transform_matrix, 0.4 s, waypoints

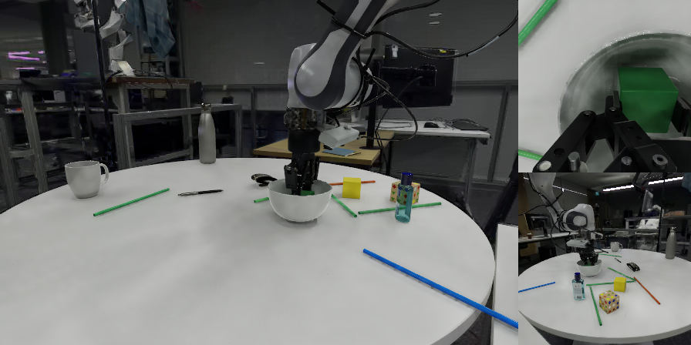R 548 -46 52, 1 0 -100, -2 100 0, 50. Camera 189 597 303, 58 -77 -25, -80 -60 0
matrix: -1.000 -0.023 0.007 0.548 -0.023 1.000 0.005 -0.046 -0.007 0.005 -1.000 0.052; gripper: 0.050

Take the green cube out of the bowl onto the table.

matrix: -1.000 -0.027 0.002 0.544 -0.027 1.000 0.002 -0.045 -0.002 0.002 -1.000 0.137; gripper: 0.010
